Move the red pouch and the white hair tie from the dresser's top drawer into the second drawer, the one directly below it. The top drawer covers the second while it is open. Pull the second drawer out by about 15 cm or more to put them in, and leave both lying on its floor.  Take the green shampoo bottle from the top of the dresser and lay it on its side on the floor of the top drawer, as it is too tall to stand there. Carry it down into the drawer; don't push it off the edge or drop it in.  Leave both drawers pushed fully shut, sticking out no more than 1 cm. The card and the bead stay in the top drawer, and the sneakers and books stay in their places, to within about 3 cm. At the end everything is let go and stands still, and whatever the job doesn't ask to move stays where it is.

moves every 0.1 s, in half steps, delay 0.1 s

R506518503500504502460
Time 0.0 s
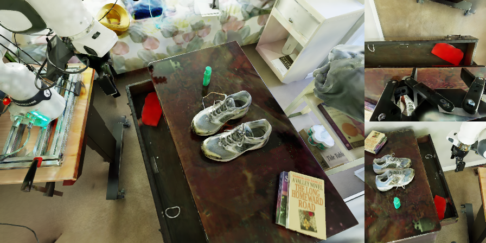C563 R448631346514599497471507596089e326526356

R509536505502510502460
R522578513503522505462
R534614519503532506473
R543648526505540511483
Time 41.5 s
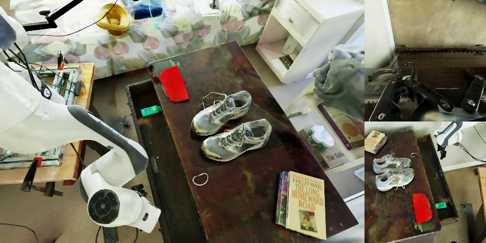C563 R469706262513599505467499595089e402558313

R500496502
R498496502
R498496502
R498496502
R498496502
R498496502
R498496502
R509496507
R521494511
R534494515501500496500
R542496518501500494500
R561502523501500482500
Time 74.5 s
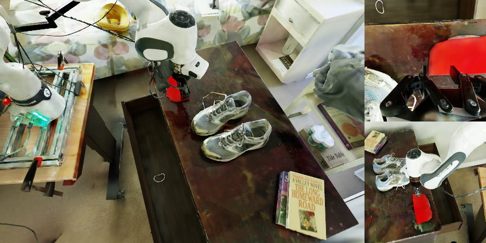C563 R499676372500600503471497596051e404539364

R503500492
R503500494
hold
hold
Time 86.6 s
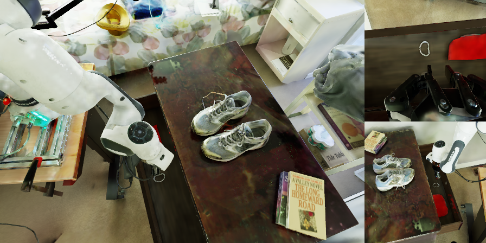C563 R469716304502600500476500597033e410557324

R370486363503486496500
R401526383503488494500
R437556404503490490500
R484590441504492488500
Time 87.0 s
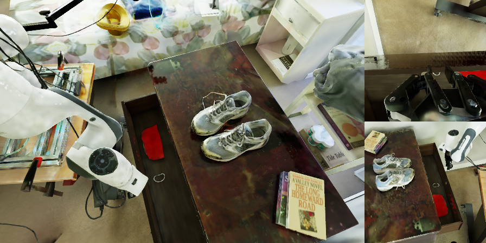C563 R447714282501600502469499595033e397554312

R521618467504496486500
R541618482502498486500
R547608484502498488500
R541576483499500490500
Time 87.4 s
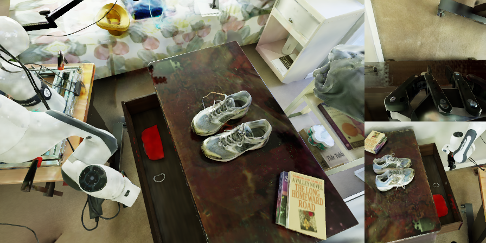C563 R446726279505600505467497595033e396562305

R533548480499500494500
R527528482497500494500
R523518483
R520514485
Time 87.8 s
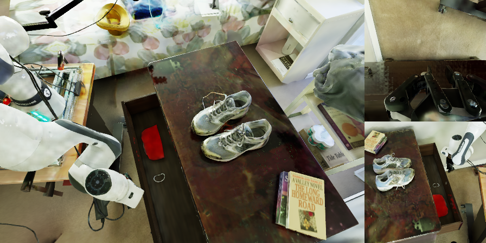C563 R447731278507600505467498594033e398567302

R518516486
R516516490
R511514493
R506510497
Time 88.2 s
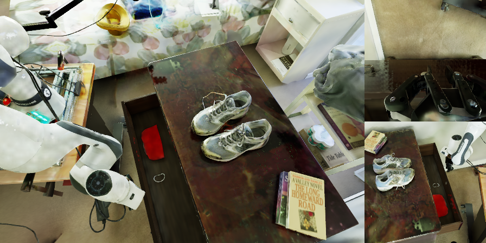C563 R449732277509600504467499595033e398569301

R502504498
hold
R498496500
R498496502
